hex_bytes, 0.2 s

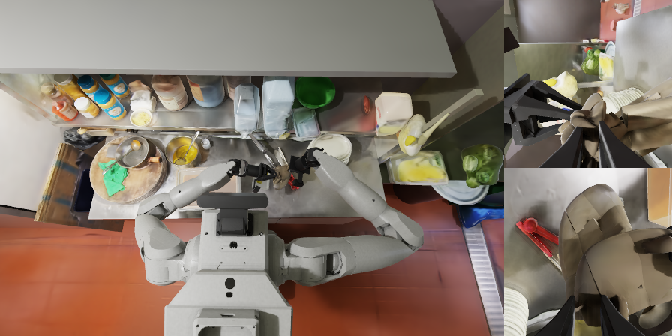R 200 1100 378, -29 96 6, -94 -29 17, 21. L 118 1104 350, 97 21 -12, -21 98 1, 12. Camera 1410, 0 94 33, 100 0 0

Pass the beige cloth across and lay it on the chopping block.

81F82A8087CF80E7FC7D87E38087F37FF7E67F8FFF
